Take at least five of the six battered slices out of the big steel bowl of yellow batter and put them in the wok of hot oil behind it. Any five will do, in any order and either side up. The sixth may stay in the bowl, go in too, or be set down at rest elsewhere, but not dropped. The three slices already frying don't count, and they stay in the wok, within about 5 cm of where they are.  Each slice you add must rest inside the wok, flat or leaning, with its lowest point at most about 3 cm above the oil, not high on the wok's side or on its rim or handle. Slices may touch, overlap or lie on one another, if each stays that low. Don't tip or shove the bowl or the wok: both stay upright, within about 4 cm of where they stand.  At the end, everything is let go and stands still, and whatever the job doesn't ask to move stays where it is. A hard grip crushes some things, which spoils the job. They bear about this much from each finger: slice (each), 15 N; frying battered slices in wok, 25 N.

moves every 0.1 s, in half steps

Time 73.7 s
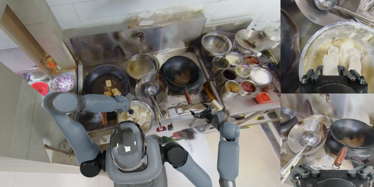C562 R594764359466556576590496544103e600737214 L473787359511597522582504443038e406652316

L456434619511478496500
L443468628508480496500
L442480636507482495500
L436492633505482497500
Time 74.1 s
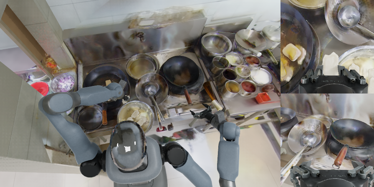C562 R594764359466556576590496544103e600737214 L464780380510596527588504452038e401653315

L436490636507482498500e513516526
L438492635507482498500e523516529
L435490638508482499500
L436508633508480496500
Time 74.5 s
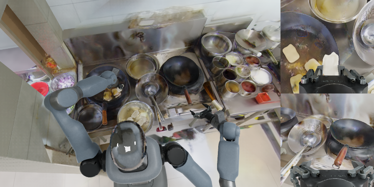C562 R594764359466556576590496544103e600737214 L450780410508594532594504465038e404659323

L439526630508480496500
L445558610507484498500e523564557
L453578596506488499500e525574559
L464578566503490500500
